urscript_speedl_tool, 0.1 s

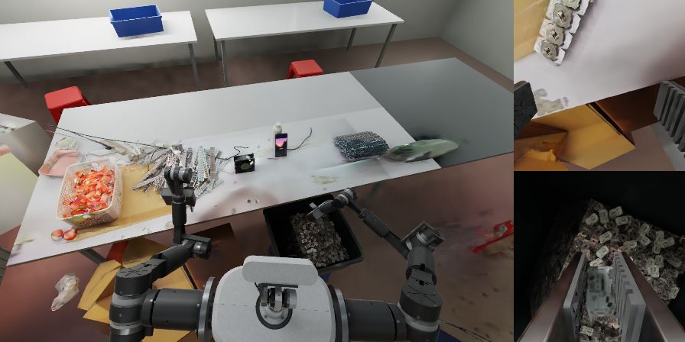R 332 1226 676, -24 93 28, 79 2 61, 16. L -347 1077 623, 1 100 -2, 100 -1 -6, 80. Camera 1163, 1 78 63, 100 -2 0

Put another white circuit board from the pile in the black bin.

speedl(in_tool([-0.188, 0.011, 0.142, -0.03, -0.23, 0.16]), a=5) # right
rq_move(222) # right
speedl(in_tool([0.000, 0.000, 0.000, 0.00, 0.00, 0.00]), a=5) # left
rq_move(0) # left
